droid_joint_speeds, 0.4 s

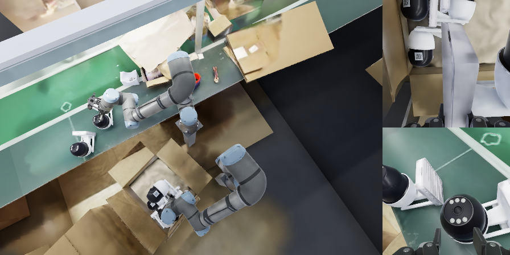R joints -114 -91 -120 -24 88 20, 471 -643 249, 52 -28 -81, -66 -73 -17, 43. L joints -92 -96 -121 -62 83 -9, 412 96 90, -15 -13 -98, 14 -98 10, 25. Camera 242 56 1419, -16 -21 -96, -78 62 0

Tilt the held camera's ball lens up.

[0.00, 0.00, 0.00, 0.00, 0.00, 0.00, 0.52, 0.00, 0.00, 0.00, 0.01, 0.01, -0.01, 1.00]
